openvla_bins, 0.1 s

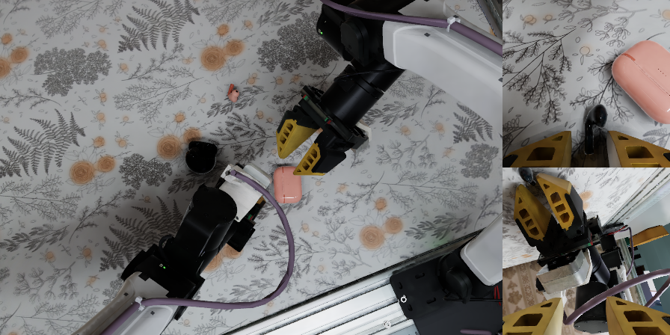R 57 -10 634, -60 71 37, 57 70 -42, 29. L -8 36 757, 43 -46 78, 81 58 -11, 23. Camera 762, 1 -20 -98

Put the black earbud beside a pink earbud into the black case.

128 128 128 128 128 128 80 127 128 128 127 128 129 47
